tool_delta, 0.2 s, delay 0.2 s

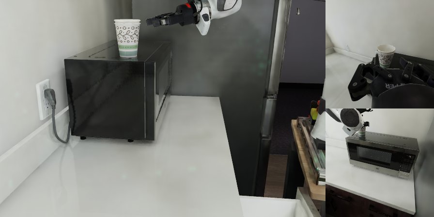R -47 54 1090, -93 21 -30, -31 0 95, 88. Camera 466, 0 32 95, 100 0 0

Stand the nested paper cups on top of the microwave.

R500503502501500500499
